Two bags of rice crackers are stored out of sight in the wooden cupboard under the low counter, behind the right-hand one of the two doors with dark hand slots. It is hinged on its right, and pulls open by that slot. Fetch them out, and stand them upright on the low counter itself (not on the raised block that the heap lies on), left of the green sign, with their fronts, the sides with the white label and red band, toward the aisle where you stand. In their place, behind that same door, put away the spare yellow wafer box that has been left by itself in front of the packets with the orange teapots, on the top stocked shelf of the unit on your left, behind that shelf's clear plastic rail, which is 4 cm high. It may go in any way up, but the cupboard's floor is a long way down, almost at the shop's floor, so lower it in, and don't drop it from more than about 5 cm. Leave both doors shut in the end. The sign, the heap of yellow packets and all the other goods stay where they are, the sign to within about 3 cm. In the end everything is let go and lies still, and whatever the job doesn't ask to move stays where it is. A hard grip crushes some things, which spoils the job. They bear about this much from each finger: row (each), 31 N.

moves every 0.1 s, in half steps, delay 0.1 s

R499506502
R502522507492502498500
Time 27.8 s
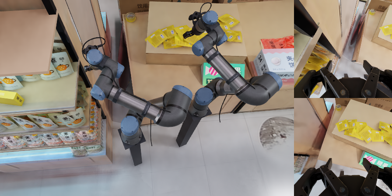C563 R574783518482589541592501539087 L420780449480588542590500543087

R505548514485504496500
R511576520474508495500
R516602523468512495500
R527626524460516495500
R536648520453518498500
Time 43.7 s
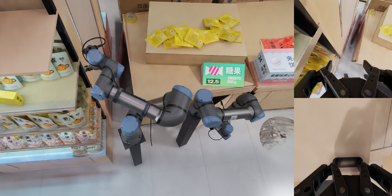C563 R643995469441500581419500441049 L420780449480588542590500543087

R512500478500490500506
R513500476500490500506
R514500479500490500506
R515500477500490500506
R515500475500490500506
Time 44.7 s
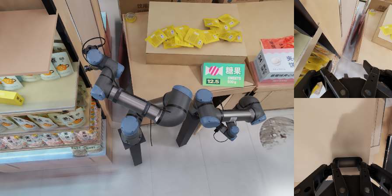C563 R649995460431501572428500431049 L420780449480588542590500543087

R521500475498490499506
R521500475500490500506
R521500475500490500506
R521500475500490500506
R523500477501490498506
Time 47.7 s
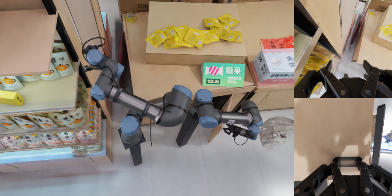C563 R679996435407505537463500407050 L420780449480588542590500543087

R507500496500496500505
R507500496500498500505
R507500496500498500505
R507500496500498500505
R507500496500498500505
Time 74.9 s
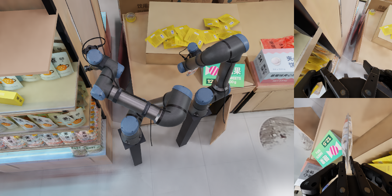C563 R607880540535589528435502576015 L420780449480588542590500543087

R385556504488528497500
R387554496489530493500
R389552488492528490500
R393550481495528486500
R399548477498526485500
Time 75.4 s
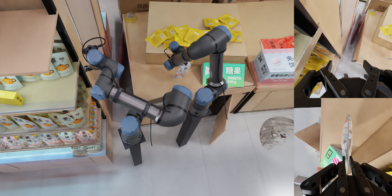C563 R582892539544589512454511588015 L420780449480588542590500543087

R406544472498526483500
R413540468501524482500
R422536466503522482500
R432532469505518483500
R442528470507516483500
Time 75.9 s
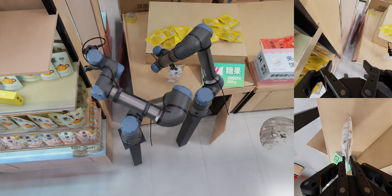C563 R561901533557582503474515595015 L420780449480588542590500543087

R452522472506512485500
R461518477506510487500
R472512482503508490500
R482508489502506494500
R493502494
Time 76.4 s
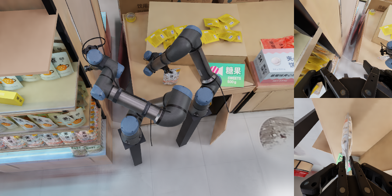C563 R552906527566576501484513598015 L420780449480588542590500543087

hold
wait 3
R498504499
R498508499
R500510500501500498500
R500508500
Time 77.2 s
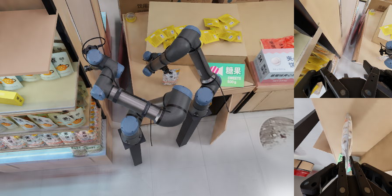C563 R551907527566575500485514598015 L420780449480588542590500543087

R499506502
R499506502
R499506502501500498500
R500506500
R500506500
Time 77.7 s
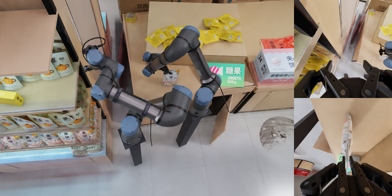C563 R551908527567574500485513598015 L420780449480588542590500543087

R500506500
R502506501501500498500
R502506501
R500506500
R500506500501498498500
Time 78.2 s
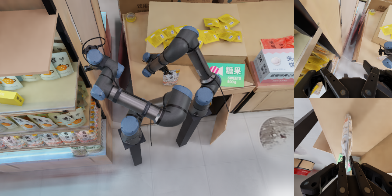C563 R551909527568574500485513598015 L420780449480588542590500543087

R499506502
R499506502
R500504500
hold
hold
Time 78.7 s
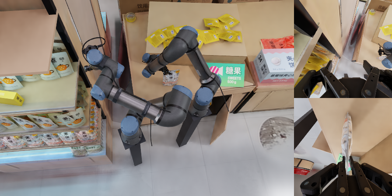C563 R551910527568573501484513598015 L420780449480588542590500543087

hold
R502502501501500498540
R502502501501500498540
R502502501501500498539
R498500501500500500526
R498500501500500500513
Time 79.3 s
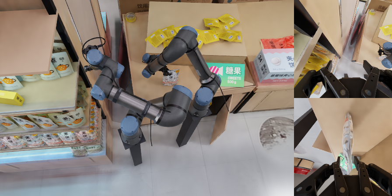C563 R552910527569573501484513598048 L420780449480588542590500543087

hold
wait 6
R496488499
R490478499
R484468500
R483468502
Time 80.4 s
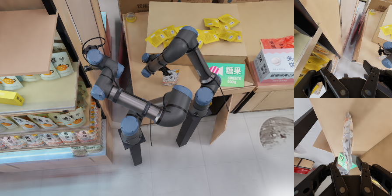C563 R551908527569572501484513598055 L420780449480588542590500543087

R484468500
R485470500
R485470500
R485470500
R484468500
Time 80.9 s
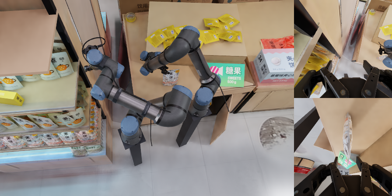C563 R547902527569572501484513598055 L420780449480588542590500543087

R484468500
R483468502
R485472502
R489482501
R496492501
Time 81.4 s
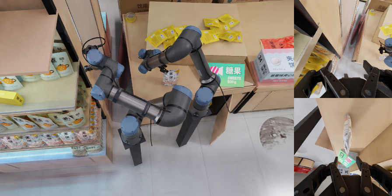C563 R544895527569572501484513598055 L420780449480588542590500543087

R498496499
hold
hold
hold
hold
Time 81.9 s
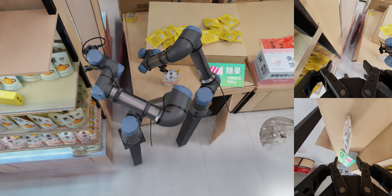C563 R544895527569573501484513598055 L420780449480588542590500543087

R506502502
R523504508496500501500
R548508515491500504500
R575510520486500505500
R599514523484500506500
R620516522481498507500
R640518519479498509500
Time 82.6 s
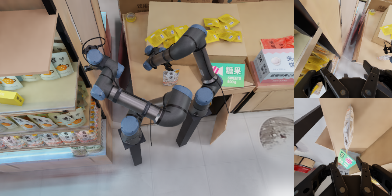C563 R558897531566575495484521596055 L420780449480588542590500543087

R656518512476496510500
R669518503476496512500
R677518490475496514500
R681518475477496516500
R683518459477496516500
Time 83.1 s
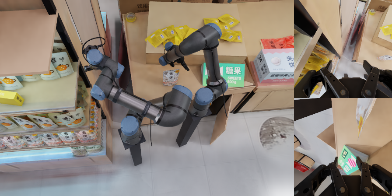C563 R595901532559579482478537590055 L420780449480588542590500543087

R682516442479494517500
R673514427479494517500
R662512416481492518500
R647510407483494518500
R634508402487494519500
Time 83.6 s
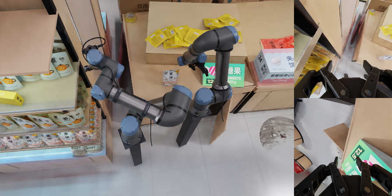C563 R634904517549582471468547582055 L420780449480588542590500543087

R617506397487494517500
R600506399489492516500
R582504404491494512500
R566502416493494511500
R550502431494496509500
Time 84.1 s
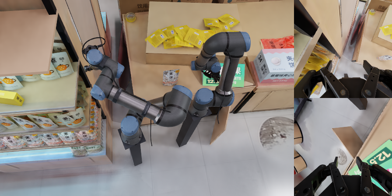C563 R658906495540585466458550576055 L420780449480588542590500543087

R536502445496496507500
R522500465
R509500484
R503500497
hold
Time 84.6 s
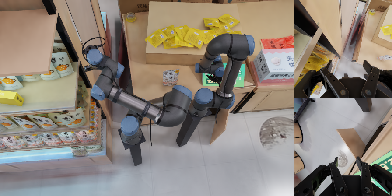C563 R664906486537586465455550574055 L420780449480588542590500543087

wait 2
R501504498
R500516500498500506500
R501532504496498514500
R502552507496496522500
R502570509495494526500
R504588507498494531500
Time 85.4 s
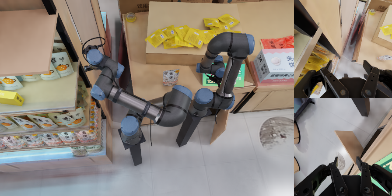C563 R664912487530588464449547572055 L420780449480588542590500543087

R504604507499492535500
R507618504504492540500
R508630502507490543500
R509642496511488542500
R508650488516486542500
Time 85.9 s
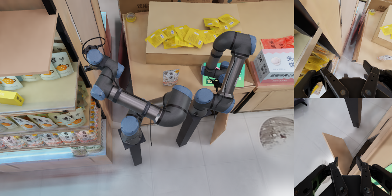C563 R666938488505594467433527569055 L420780449480588542590500543087

R504654478522484541500
R502656471526484540500
R495654464531482538500
R489650456533484532500
R481642449536484526500
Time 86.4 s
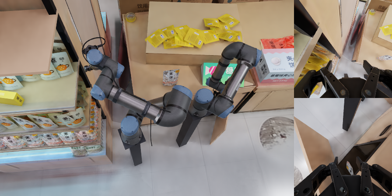C563 R666973483478596485421492561055 L420780449480588542590500543087

R475632448537484523500
R469618448536484518500
R464604449536486514500
R461588452533490509500
R462574457529492506500
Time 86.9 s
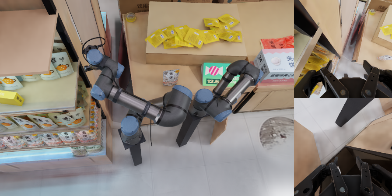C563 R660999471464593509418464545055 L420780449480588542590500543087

R466556464524492504500
R472540474518494501500
R481524485512496501500
R489512493
R499502498
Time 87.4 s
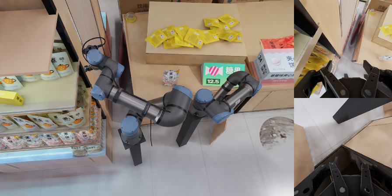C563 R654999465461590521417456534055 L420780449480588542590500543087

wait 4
R503506503501500498500
R515524514500500494500
R531552529501500488500
R546580546503500482500
R557600559506500477500
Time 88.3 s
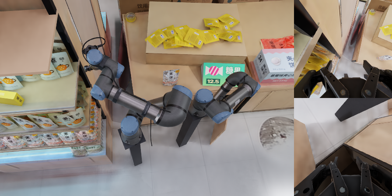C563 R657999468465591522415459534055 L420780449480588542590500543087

R561612573508500471500
R565616582508500469500
R561616589511502466500
R557610594515502467500
R548602596520504466500
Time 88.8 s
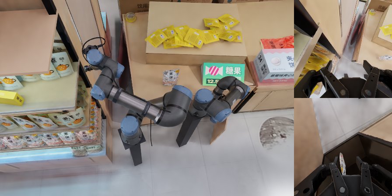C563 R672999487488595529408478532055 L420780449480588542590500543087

R540588596521506468500
R530572589525506469500
R520554580526506474500
R510538569525506476500
R502526561524508480500
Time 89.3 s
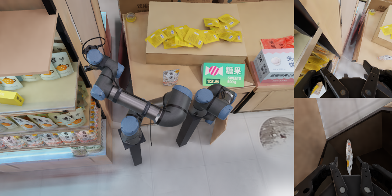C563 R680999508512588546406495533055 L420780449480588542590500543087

R497516549523506484500
R496508538520504487500
R494502523515504492500
R496500514510502494500
R497500503
